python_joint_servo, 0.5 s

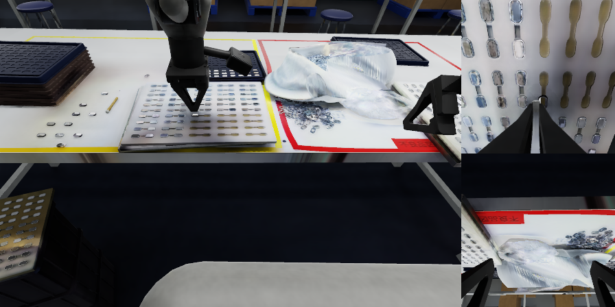R joints 59 91 126 -126 34 -66 -99, 321 -246 107, 56 3 -83, -1 100 3, 89. L joints -105 47 -86 -105 29 47 -70, 453 129 41, 1 0 -100, -100 -4 -1, 6. Torso joints 321. Base. Camera 62 59 302, 70 -1 -71, 0 -100 2
right.servo_j([1.031, 1.597, 2.202, -2.201, 0.590, -1.152, -1.733])
right.gripper.move(0.089)
left.servo_j([-1.826, 0.819, -1.495, -1.832, 0.501, 0.827, -1.215])
left.gripper.move(0.006)
torso.move(0.321)
base.move(0.000, 0.000, 0.000)

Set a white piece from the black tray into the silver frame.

left.servo_j([-1.824, 0.837, -1.508, -1.860, 0.510, 0.832, -1.194])
left.gripper.move(0.005)
